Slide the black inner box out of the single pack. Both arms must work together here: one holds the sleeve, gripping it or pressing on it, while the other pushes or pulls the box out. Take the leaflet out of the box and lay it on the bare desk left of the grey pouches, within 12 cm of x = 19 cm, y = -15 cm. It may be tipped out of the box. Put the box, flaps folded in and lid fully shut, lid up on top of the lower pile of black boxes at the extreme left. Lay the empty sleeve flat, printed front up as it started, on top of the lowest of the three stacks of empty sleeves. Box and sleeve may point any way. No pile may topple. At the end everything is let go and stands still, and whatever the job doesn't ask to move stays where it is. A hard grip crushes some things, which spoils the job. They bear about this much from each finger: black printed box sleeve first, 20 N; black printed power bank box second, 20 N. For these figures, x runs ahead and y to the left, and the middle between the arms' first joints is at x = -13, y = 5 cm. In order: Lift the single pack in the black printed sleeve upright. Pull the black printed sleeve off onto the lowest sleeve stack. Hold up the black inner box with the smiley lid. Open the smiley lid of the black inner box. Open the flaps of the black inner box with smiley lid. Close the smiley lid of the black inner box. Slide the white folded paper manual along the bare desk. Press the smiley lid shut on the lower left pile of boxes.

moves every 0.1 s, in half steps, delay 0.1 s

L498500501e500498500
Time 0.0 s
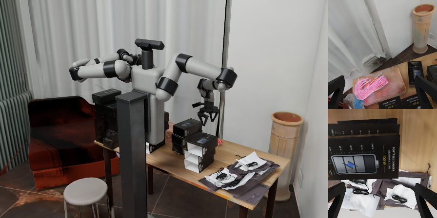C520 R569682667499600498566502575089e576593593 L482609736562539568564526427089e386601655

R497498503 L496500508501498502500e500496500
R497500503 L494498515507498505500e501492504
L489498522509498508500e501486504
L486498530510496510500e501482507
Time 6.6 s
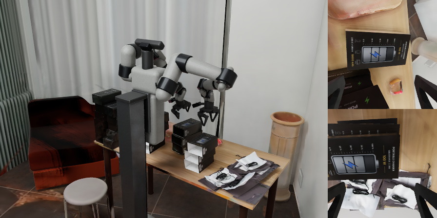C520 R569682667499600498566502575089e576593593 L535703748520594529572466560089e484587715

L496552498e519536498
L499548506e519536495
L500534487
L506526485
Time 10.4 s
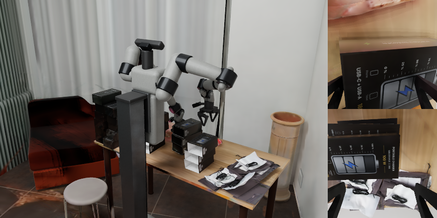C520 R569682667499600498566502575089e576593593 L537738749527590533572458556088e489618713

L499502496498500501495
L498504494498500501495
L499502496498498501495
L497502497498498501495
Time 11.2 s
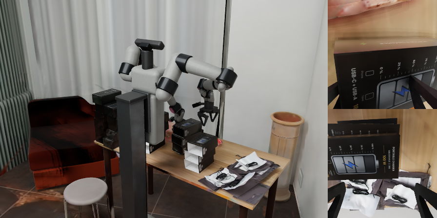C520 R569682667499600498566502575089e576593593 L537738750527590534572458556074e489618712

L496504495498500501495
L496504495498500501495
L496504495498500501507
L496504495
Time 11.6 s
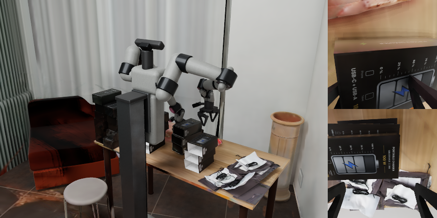C520 R569682667499600498566502575089e576593593 L537738750527590534572458556073e489618712

L498504494
L498504494
L496504495
L496504495
L496504495
L496504495
L496504495
L496504495
L496504495
L496504495
L496504495
L498504494
L498502494
L496500495
L498500494
L498500494
L499500496
L501500494
L501500494
L499500496
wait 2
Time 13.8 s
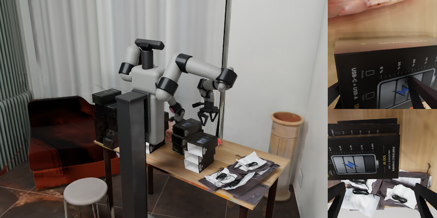C520 R569682667499600498566502575089e576593593 L537738750526591533572459556072e489618712

hold
L500496500500500500490
L501492502
L501488502500500500488
L498488501500498500491
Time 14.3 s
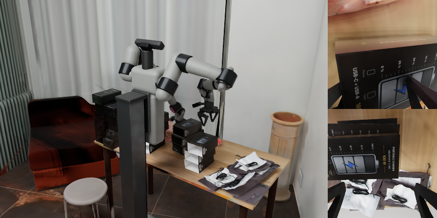C520 R569682667499600498566502575089e576593593 L538736749526591533572459555066e489617713

L498488504500498500488
L497488505500498500491
L497486505500498500488
L496482508500498500490
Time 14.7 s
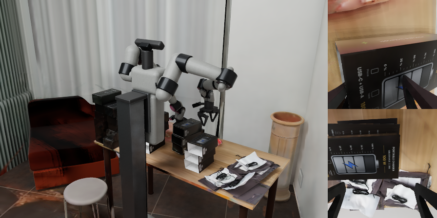C520 R569682667499600498566502575089e576593593 L538734749527591532573459555056e489614713

L496482508500500500488
L496480508500500500491
L498478510500498500488
L499476511500498500491
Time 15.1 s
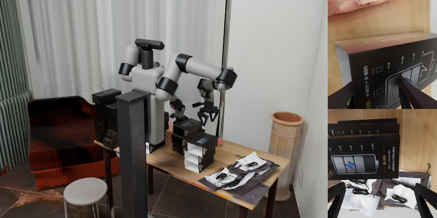C520 R569682667499600498566502575089e576593593 L538730749527591532573459554045e489611714

L500474513502498499488
L500472513503498497490
L501474514505498493488
L504476515505500491490
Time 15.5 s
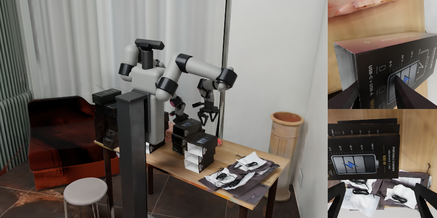C520 R569682667499600498566502575089e576593593 L538726749527591532574459554036e488607715

L507474518508500491488
L508470519510498490490
L512468521510498487487
L513466523510500487489
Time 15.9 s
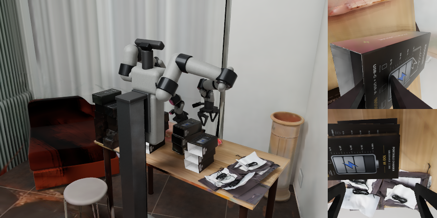C520 R569682667499600498566502575089e576593593 L539722750532588534572454552026e487603715

L517462527513500487487
L521462532513498487489
L525462534511498485489
L529462536513498484491
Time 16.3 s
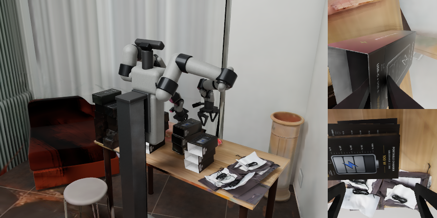C520 R569682667499600498566502575089e576593593 L541718752537585538570448549018e486599716

L535460539514498483491
L533462537514498483494
L535464539513498481491
L537464542515498480493
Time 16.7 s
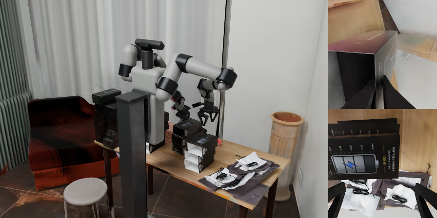C520 R569682667499600498566502575089e576593593 L547711756545578544563437545007e486598716

L525476531511498488495
L509488521506500495500
L508470519506500495500
L507452521506498495500
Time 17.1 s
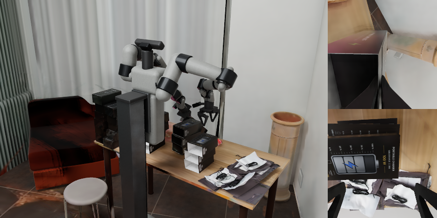C520 R569682667499600498566502575089e576593593 L549709759549574546560433544003e486597716

L505430522506500495498
L508410529508498494498
L509430534508498494498
L512462527506498495498
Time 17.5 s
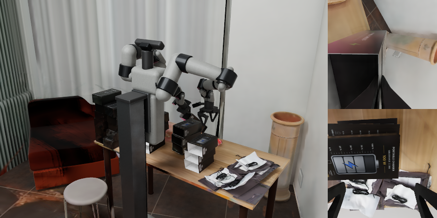C520 R569682667499600498566502575089e576593593 L549700759549574546560433543003e484590715

L511480517505498496498
L511484514503498495498
L511484517505498493498
L511484517505498493498
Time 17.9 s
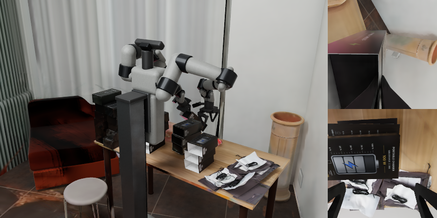C520 R569682667499600498566502575089e576593593 L549699759549574546560433543003e484588715

L509486514
L507488512
L504494507
L501496504
L500498503
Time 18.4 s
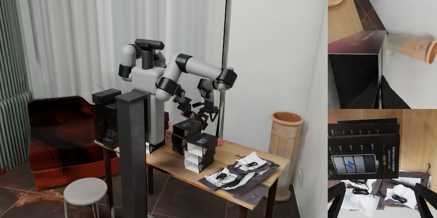C520 R569682667499600498566502575089e576593593 L550698760550573548559431543003e484588715

L501498502
Le508496494
hold
hold
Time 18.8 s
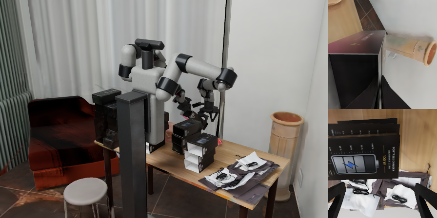C520 R569682667499600498566502575089e576593593 L550697761550572548557431544003e484588715

hold
hold
L497474505492490494498
L492450509486476486498
L490434513479468481498
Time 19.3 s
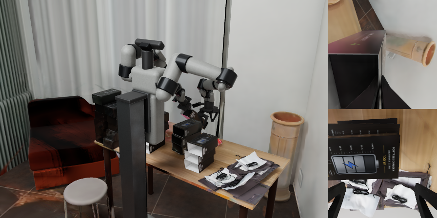C520 R569682667499600498566502575089e576593593 L550694761550572548554431548003e483586715

L489434512479470481498
Re496482508 L486432511479472481498
Re496478511 L485430510480472482498e444464507
R504496507 L492450506485480489498e456480510
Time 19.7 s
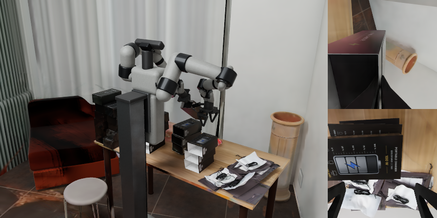C520 R568683666499600497566503575089e576592593 L548682764550571549535431564003e477578715

R504496507 L489458506485480489498
L486460499480474485498
R497502497 L492452496478470482498
Re495482509 L500448497479470478498
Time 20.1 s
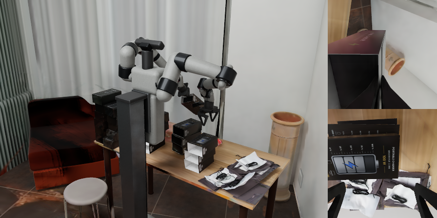C520 R569682667500600498566502575089e576591594 L547671765549572550513438577003e468574717

Re496480511 L499458493478470479498
R504496505 L495466491479470481498
R504498505 L497466487480470482498
R499502498 L499466483479470481498
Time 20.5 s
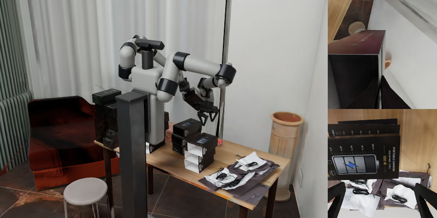C520 R569682667499600498566502575089e575589595 L547662764548572550487450586003e462570716

R497502497 L501470479479470481498
L501472476479470481498
Re496484508 L502476470479470484498
Re495484509 L502476467477470485498
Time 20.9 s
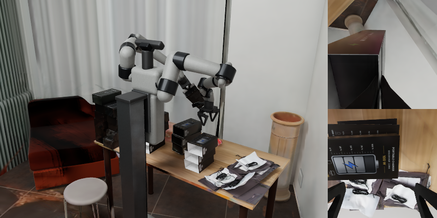C520 R569682666499600498566502575089e575588595 L547657760546573550463465586003e457568716

R505496503 L502478465476470486498
R504498505 L501482463474470488498
R497502497 L504484461474470490498
R499502496 L505486459474470490498
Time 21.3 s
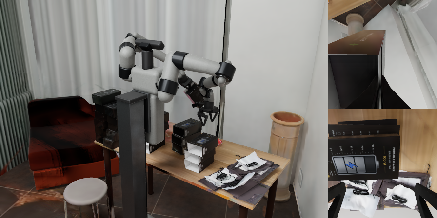C520 R569682667499600498566502575089e575587596 L547654753541579546442483580003e454567716

L507488458474470490498
L504492458475470492498
Re496488508 L503494456474470493498
Re496486508 L503498453472470494498
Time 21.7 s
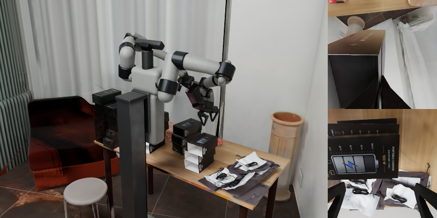C520 R569682667500600498566502575089e575586596 L547652746536584541427498568003e452567716

R503496503 L503498456472470497498
R501498504 L504498458473470499498
R502492512510500512500 L503502456473468499498
R506484523520500525500 L503502456473468499498
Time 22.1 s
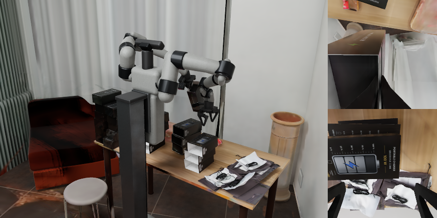C520 R568682667497600499565502576089e574585596 L547651737528591531412511547003e452567716

R521478522526504528500 L503502456474470500498
R516486513523504531500 L504502458474470500498
R511486514521504532500 L504502458474468500498
R514484520523504531500 L504502458476468502498
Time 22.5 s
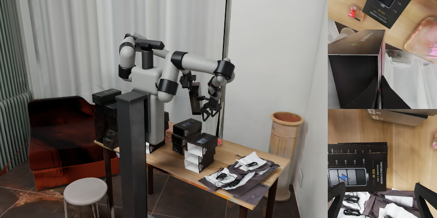C520 R570677674480597516564500577089e572583590 L547651731522595522405516526003e452567717

R511482520523502531500 L504502461477468503498
R508484519522502533500 L505500462477468503498
R509484521522502533500 L505502465477466503498
R509484521523502531500 L503504466480466504498
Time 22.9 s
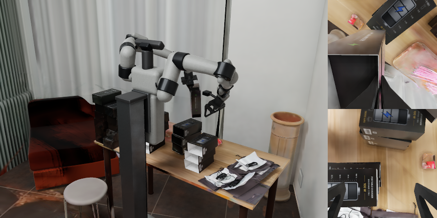C520 R573672680458584535564500577089e573585588 L547651724515598510401515495003e454568717

R508486522524502532500 L503504469480466504498
R507486525524502532500 L503504472481466502498
R506490526522502533500 L503504479484464503498
R497490531524500532500 L503506479485464504498
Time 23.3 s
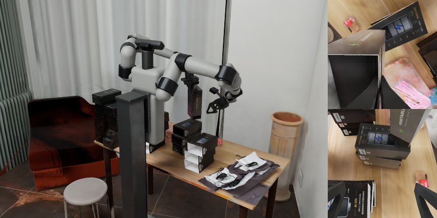C520 R575668685443566548564500577089e575590589 L546651720511599501406510468003e457570718

R497494534524500532500 L505506481487464503498
R495496535525500534500 L506506485488462502498
R492502540525500534500 L506508492492462499498
R487508541525500534500 L506510492493462501498
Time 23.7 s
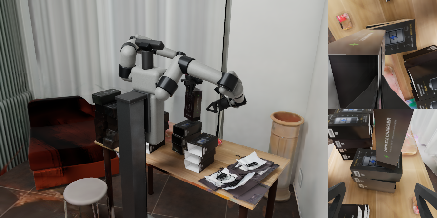C520 R575666693430542558564500577089e578600594 L546652717508600495418503443003e460572719

R478520546524500532500 L505510496496462501498
R476526543520500528500 L506508498496468501498
R478524536515500521500 L506508498497476500498
R483518530512500518500 L504506499499488498498
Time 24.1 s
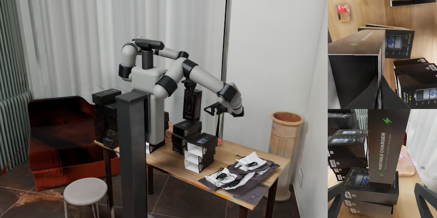C520 R572669701424519562564500577089e579614600 L546654717508600494434500425003e463575721

R488512526511500514500 L503504497
R487512521509500511500 L503500497
R488510517506500511500 L503500497
R494506515505502509500 L504500499
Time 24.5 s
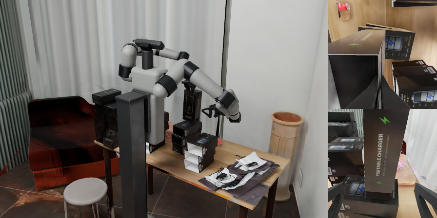C520 R570672705423509563563500578089e578623604 L546654717508599493436500423003e464576721

R497504513505502506500
R496504511505500506500
R496504511505500506500
R493504511505500506500
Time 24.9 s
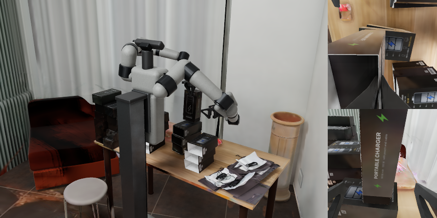C520 R569673707423505563563500577089e578626606 L546654717508599493436500423003e464576721

R495504509504500507500
R498502507
R501500504
hold
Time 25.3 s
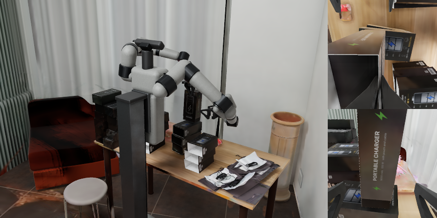C520 R568674709422501563563500578089e577629607 L547654717508599493436500423003e464576721

hold
hold
hold
hold
hold
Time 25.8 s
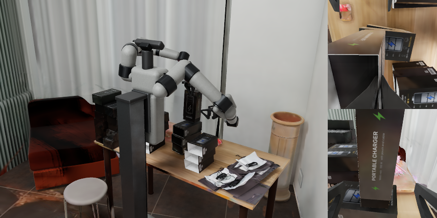C520 R568674709423500563563500577089e577629608 L547654717508599493436500423003e464576721

hold
R485508513500502500495 L500506500503500497507
R469514523500502500495 L501514502506500495500
R474510519500500500495 L499512498
R478506518502500499495 L497512497502500499500
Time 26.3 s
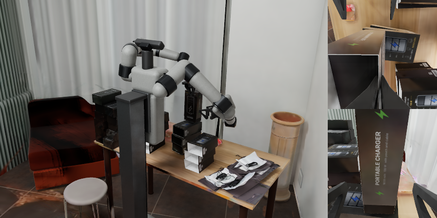C520 R565675711423500564564500577084e576631609 L547656717511599496437504423003e464577722

R480510519499502498495 L498514501503500497500
R478510521 L497514500503500497500
R485506513 L494510499
R490506510500502500495 L493508501
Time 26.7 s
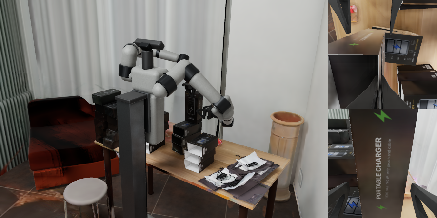C520 R562676715423499564564499577079e576632611 L548657717513599498437507423003e464579722

R489510509499502498495 L494508502
R488510510 L494508502
R488510507 L494508502
R491510508 L496508501
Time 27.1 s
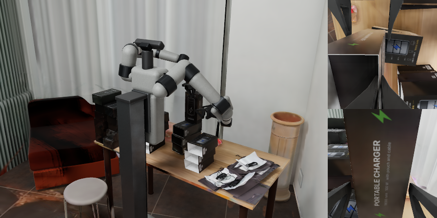C520 R560677716423500564564499577074e575633612 L548658717513599498437507423003e464579723

R491510508 L496508501
R491510508 L494508502
R492510506 L494508502
R497510503497502500495 L496506501
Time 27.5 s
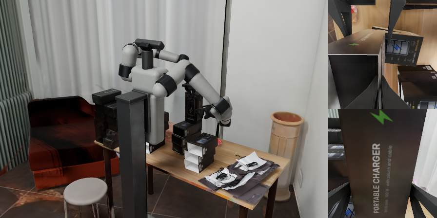C520 R558677718423499564564498577074e575634613 L548658717513599498437507423003e464579723

R497510500496502501495 L497504503
R499510498496502501495 L495504504
R499508498 L494504502
R500506500 L496504501
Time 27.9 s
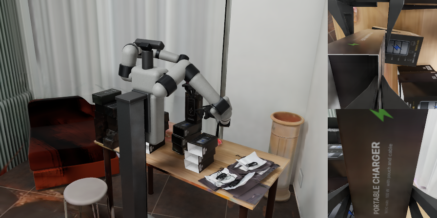C520 R558678718424499565565499576068e575634613 L548659717514599498437507423003e464580723

R500506500 L497504500
R499504498
R499504498
R500502500500500500495
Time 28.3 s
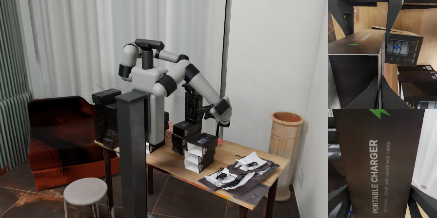C520 R558678718424500565565500576067e575634613 L548659717513599498437507423003e464580723

R502500499500500500495
hold
hold
hold
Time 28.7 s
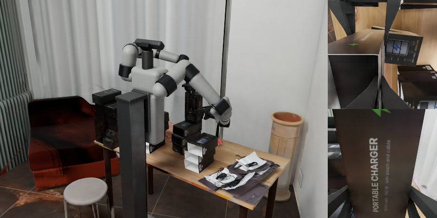C520 R558679718424500565565500576063e575634613 L548659717513599498437507423003e464580723

hold
R500500500500500500495
R500500500500500500495
R500500500500498500495
R500500500500498500507
hold
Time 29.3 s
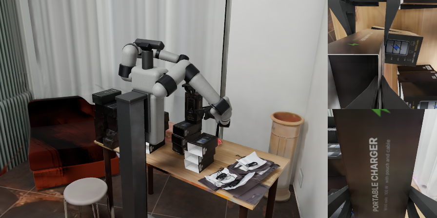C520 R558679718424500565565500576062e575634613 L548659717513599498437507423003e464580723

hold
hold
hold
hold
hold
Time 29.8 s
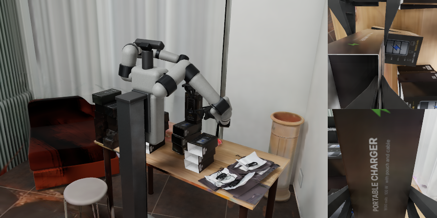C520 R558679718424500565565500576062e575634613 L548659716513599498437507423003e464580723

hold
L497500500500500500514
L497500497500500500506
hold
hold
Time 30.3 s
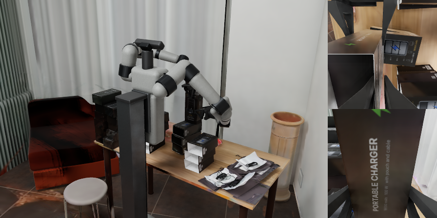C520 R558679718424500565565500576062e575634613 L547659716513599498436507423011e464580723

L499486498
L499474498
L497448505
L498422507497500497500
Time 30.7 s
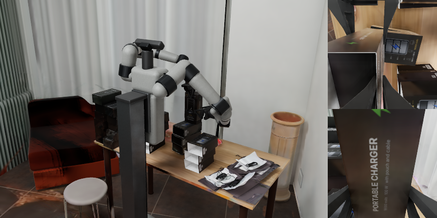C520 R557679718423500564564500577062e575634613 L546658717512599498437506423007e463578722

L501412504498500494500
L488442520490502485516
L470476535482504478516
L458496550479498481509
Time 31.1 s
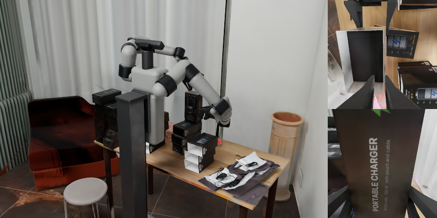C520 R557679718423500564564500577062e575634613 L544647720518598494436507424017e454573721

L457506551480498482515
L461506550482502478514
L466506544484502480508
L469520544479500478513
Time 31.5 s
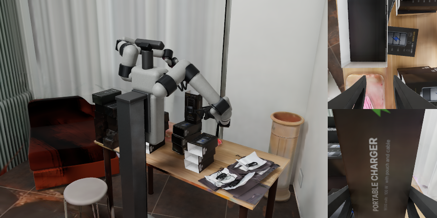C520 R557679718423500564564500577062e575634613 L534650730530593480437504423035e438576721

L477528542477502472512
L484522528485500481506
L489532522484498484511
L506540516480502475511
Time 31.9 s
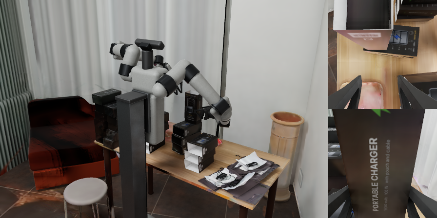C520 R557679718423500564564500577062e575634613 L528658736541586469438502422046e430581721

L506536511484500480506
R500490500 L506546508484498484509
R500482500 L521544501484502477509
R500480500 L525548505484500477505
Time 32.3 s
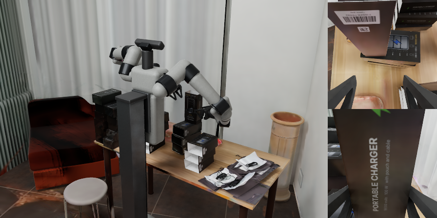C520 R557678718423500564564500577062e575634613 L529668737552575458436501423062e430590723

R501478502 L525558495482500481509
R501476502 L533552493482500478508
R503478500 L535546495484500477505
R503486500 L525530495489500483500
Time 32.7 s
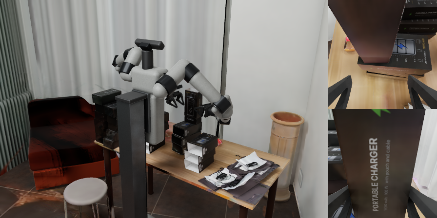C520 R557674718423500564564500577062e576631612 L531681736560562449436500423072e433603726

R500490500 L523520499491500486508
R500490500 L525514502493500485508
R500488500 L525512505494500487505
R501488502 L517516499492502491500
